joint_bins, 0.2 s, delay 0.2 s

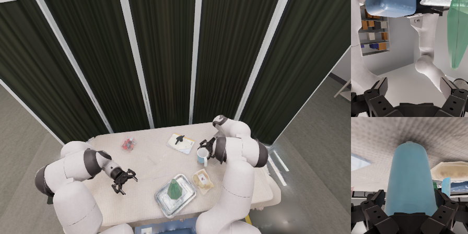R joints -20 42 -1 -99 36 88 -20, 494 -282 89, -39 78 -50, -90 -45 1, 85. L joints 18 35 1 -122 -31 62 -57, 283 205 189, -69 -71 12, 72 -70 0, 85. Camera -50 -62 1107, 68 -4 -73, -10 -99 -4

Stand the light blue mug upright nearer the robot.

123 130 127 145 125 114 132 255 128 128 128 128 128 128 128 255
